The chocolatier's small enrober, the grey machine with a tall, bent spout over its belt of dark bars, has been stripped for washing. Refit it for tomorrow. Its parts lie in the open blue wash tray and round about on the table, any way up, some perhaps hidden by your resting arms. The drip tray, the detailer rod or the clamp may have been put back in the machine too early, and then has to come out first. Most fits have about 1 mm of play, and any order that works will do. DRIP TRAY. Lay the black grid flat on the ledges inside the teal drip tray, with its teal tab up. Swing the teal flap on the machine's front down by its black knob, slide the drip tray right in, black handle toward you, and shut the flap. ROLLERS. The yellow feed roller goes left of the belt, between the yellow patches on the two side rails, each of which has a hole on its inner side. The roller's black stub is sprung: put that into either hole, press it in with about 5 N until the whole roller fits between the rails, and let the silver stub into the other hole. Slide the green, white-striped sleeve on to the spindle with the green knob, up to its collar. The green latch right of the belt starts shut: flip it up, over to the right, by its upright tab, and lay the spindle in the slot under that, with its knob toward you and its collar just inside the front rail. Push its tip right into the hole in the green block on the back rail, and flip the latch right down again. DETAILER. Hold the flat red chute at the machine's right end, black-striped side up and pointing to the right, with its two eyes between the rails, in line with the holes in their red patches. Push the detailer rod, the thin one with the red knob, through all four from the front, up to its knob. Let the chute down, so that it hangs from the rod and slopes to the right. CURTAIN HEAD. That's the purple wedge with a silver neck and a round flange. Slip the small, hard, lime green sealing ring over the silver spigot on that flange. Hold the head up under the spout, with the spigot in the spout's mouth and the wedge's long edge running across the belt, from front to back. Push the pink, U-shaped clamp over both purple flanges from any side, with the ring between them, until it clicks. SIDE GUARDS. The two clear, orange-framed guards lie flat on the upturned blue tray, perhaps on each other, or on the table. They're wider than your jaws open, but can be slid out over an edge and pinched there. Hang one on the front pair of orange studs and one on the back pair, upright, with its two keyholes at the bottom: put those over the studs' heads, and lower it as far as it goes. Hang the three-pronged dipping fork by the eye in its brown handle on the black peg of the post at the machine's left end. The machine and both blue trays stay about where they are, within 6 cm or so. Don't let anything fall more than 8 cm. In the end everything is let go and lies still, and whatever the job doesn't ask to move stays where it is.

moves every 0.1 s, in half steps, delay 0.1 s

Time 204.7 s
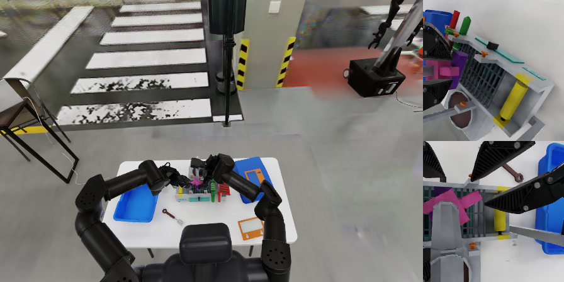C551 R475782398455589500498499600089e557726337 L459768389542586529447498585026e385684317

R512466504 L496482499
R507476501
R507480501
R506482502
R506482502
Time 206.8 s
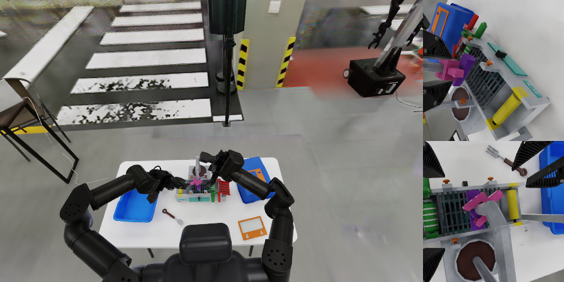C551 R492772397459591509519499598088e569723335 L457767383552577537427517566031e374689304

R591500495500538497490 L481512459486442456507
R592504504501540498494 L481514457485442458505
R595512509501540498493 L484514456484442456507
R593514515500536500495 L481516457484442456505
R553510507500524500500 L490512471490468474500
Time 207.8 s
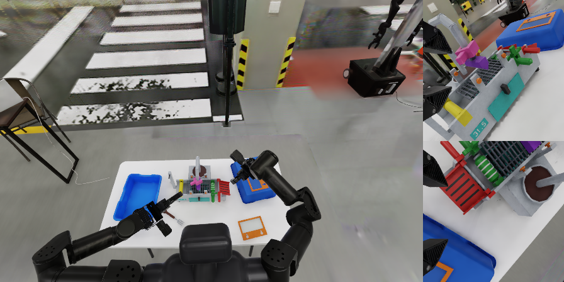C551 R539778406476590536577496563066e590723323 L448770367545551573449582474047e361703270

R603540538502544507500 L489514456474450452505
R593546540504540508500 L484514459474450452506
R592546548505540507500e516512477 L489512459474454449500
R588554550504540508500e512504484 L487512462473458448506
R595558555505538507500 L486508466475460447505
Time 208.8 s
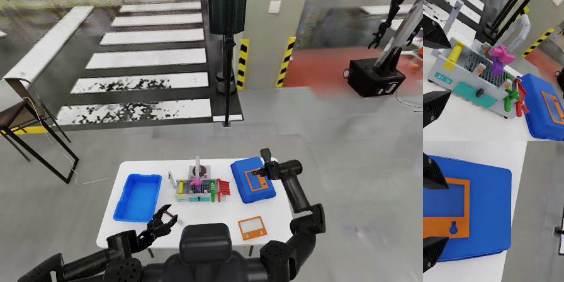C551 R567791421487586549597500526064e594728317 L442773350540546580561552440059e361700253

Re507488501 L476520463478478434500
Re510486500 L473524460481482434500
R508502499 L477520461485484432500
L483522474489492463500
L493520487495498493500
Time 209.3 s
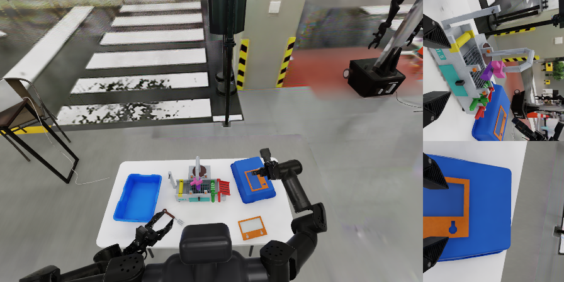C551 R567792421487586549597500526064e595727317 L437776342550532581585502447059e361698250

hold
L504502498
hold
hold
hold
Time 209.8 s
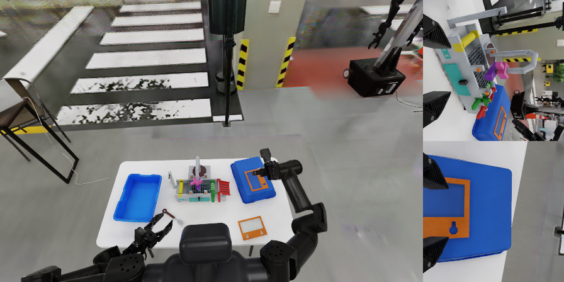C551 R567792421487586549597500526064e594727318 L437776342550531581585502447059e361699251

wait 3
R490514525
R482530549
R480522532
R485522532498502499500
R483526548
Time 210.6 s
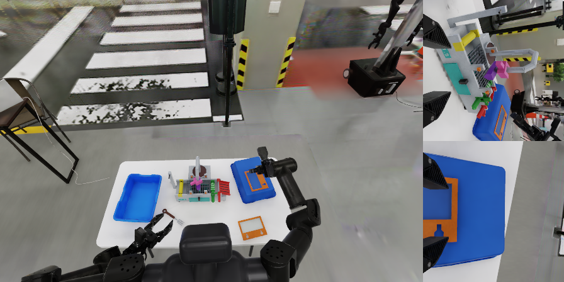C551 R565796429488586549597499524064e588726324 L437776342550531581585502447059e361699251

R477522533
R490520525
R492522529
R485520526
R491514518
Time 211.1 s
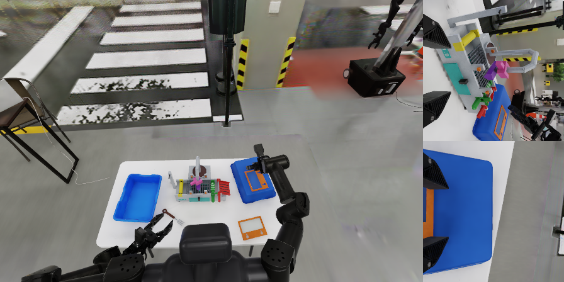C551 R561802437488586549597500525064e579725330 L437776342550531581585502447059e361699251

R495516509
R498518503
R498518499
R497518500
R496514499
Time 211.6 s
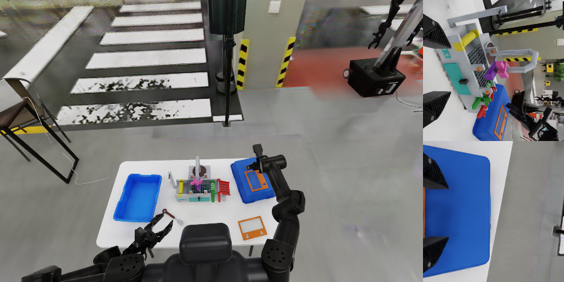C551 R561805439488586549597500524064e575724332 L437776342550531581585502447059e361699251

R497516498
R497516498
R495514496
R497508498
R497506498
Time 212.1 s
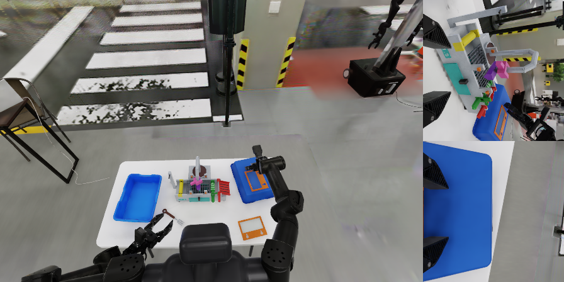C551 R561808439488586549597500524064e574725333 L437776342550531581585502447059e361699251

R497504498
R497502498
R497502498
R497502498
hold
R500504500499502502500
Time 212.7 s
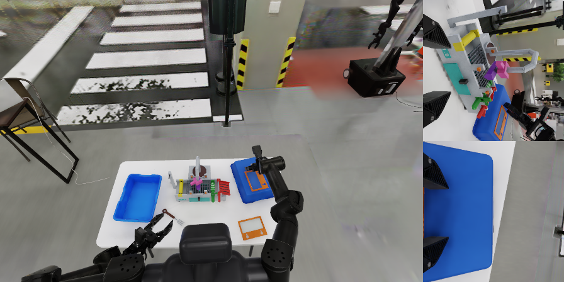C551 R560808439488586549597500525064e574725333 L437776342550531581585502447059e361699251

R500504500
hold
hold
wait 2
R504500482
R509498466
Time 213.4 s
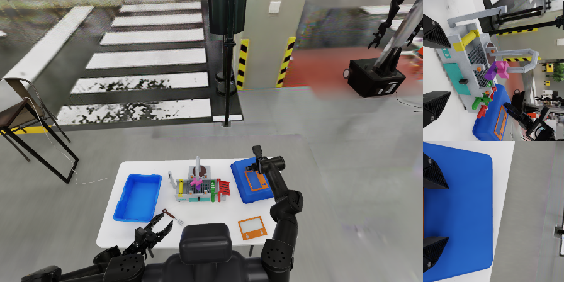C551 R560808438488586549597500524064e576726331 L437776342550531581585502447059e361699251

R512500459
R508500461
R507500459
R509500459
R509500459
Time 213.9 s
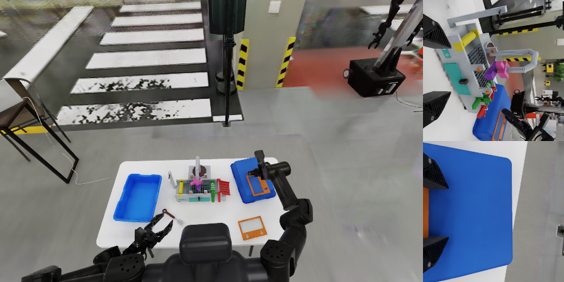C551 R563808427488587549597501524064e586730322 L437776342550531581585502447059e361699251

R509500459
R507476472502498494500
R504454485503496490500
R501450476507490478500
R509462456510486465500
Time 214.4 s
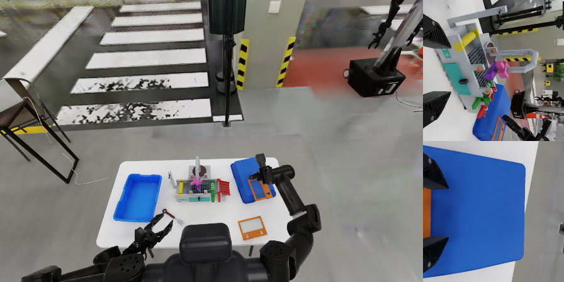C551 R566802420495586550596490526064e592732315 L437776342550531581585502447059e361699251

R505480435512482456500
R507488427514480450500
R505490420513478449500
R505490420511480450500
R505492420511480450500
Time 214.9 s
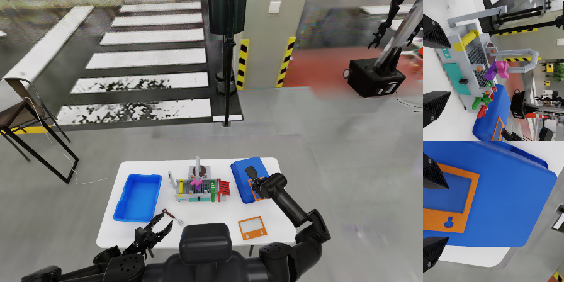C551 R571797400527573563573442536064e599735305 L437776342550531581585502447059e361699251

R505494420513480449500
R505494420511480447500e512506472
R505496417510480449500e510506475
R509494421510480449500
R506496418510480449500
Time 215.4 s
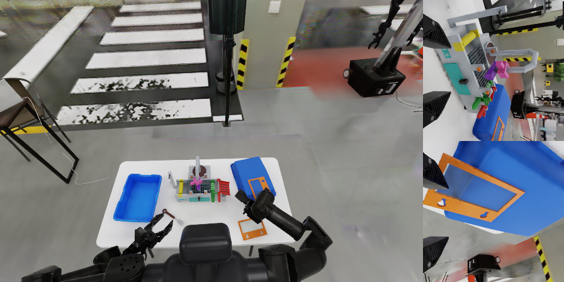C551 R574794383545549575535413536064e600738298 L437776342550531581585502447059e361699251

R500502449504488472500
R499508482498496493500
R500496503
R500496503
hold
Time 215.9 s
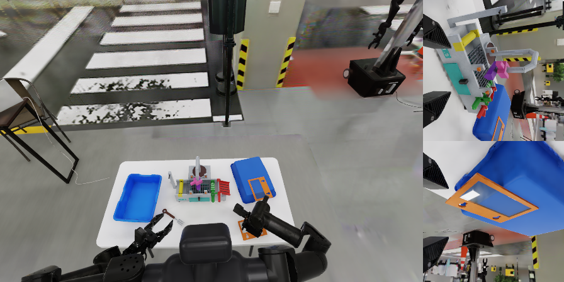C551 R574795376546542578522409536064e601739294 L437776342550531581585502447059e361699251

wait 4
R503510502512492494491
R506520502523484490491
R502534491523480487486
R503534492526482487490
R508536493526482487490
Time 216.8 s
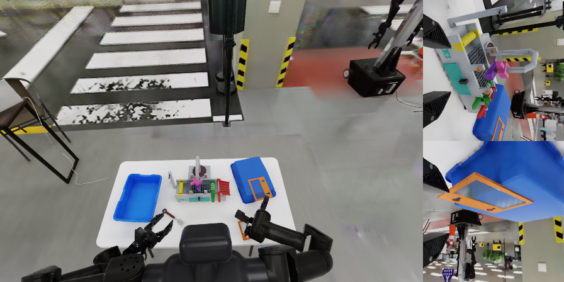C551 R575797378539521590511402518050e604737292 L437776342550531581585502447059e361699251

R511536493524482486494e496518469
R512538492521484486491e492526465
R512544489517488491493
R507536498509494495487
R503530505501500496490
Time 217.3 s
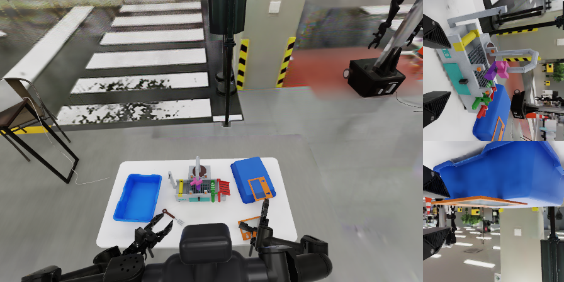C551 R577805378528500596501400500035e602742288 L437776342550531581585502447059e361699251

R495516519500500500494e485520493
R493504528e488516493
R497502523
R497502513
R497500513
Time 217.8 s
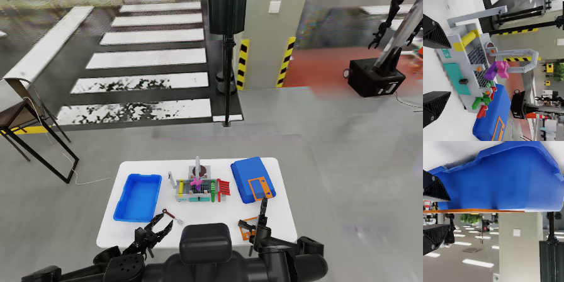C551 R575807383528500596501400500031e599745288 L437776342550531581585502447059e361699251

R498500516
R498498516
R496500515e492508497
R496500515e491510495
R500502510
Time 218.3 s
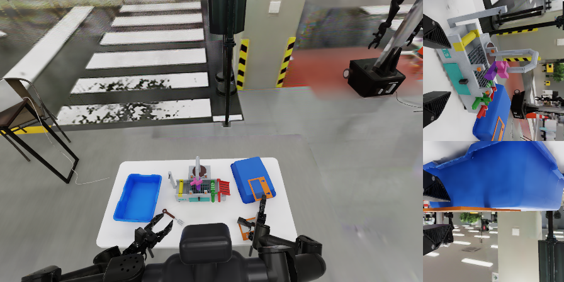C551 R575807387528500596501400499031e598746289 L437776342550531581585502447059e361699251

R501502506
hold
R499500502501500498469
R499500502500500500469
R500500500500500500480
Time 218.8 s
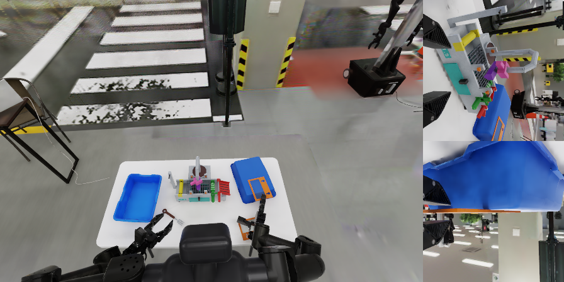C551 R574807387528500596501400500004e598746289 L437776342550531581585502447059e361699251

hold
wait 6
R497468500497498500497
R493436502495498503497
R473428512488488516497
R454434517479480524497
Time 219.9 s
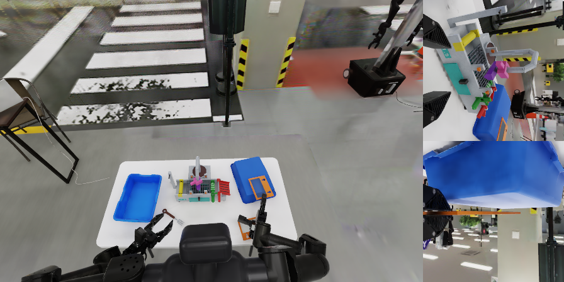C551 R572797388522510597507401509004e605735289 L437776342550531581585502447059e361699251

R438442520467472532497
R420448524459466542497
R419444525460464545497
R419444525458464543497
R424444529458464543497
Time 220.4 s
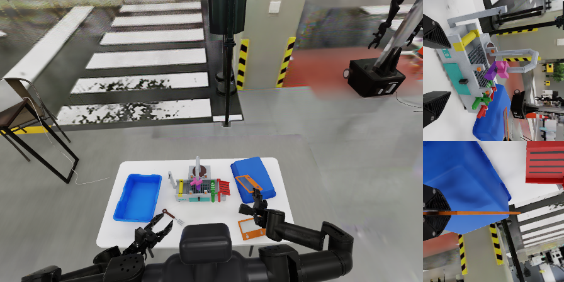C551 R554790391486548587530419550004e615716291 L437776342550531581585502447059e361699251

R426442533458466543497
R434444535459468542497
R433442536459468542497
R433448536459466542497
R432446538458466543497
